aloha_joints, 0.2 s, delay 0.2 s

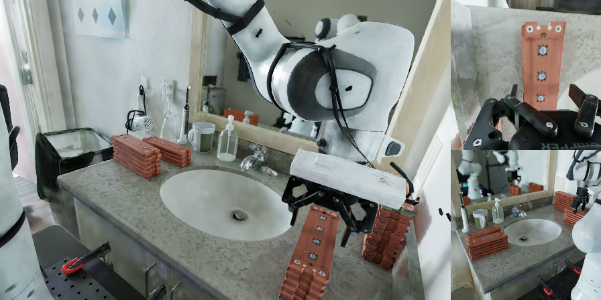R joints -19 1 -27 -133 1 134 -49, 361 -364 107, 0 0 -100, -3 100 0, 86. Camera -44 -374 401, 81 45 -38, 52 -85 11
[-0.325, 0.021, -0.467, -2.314, 0.021, 2.337, -0.855, 0.98]

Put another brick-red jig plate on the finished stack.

[-0.257, -0.170, -0.392, -2.393, -0.079, 2.237, -0.708, 1.00]
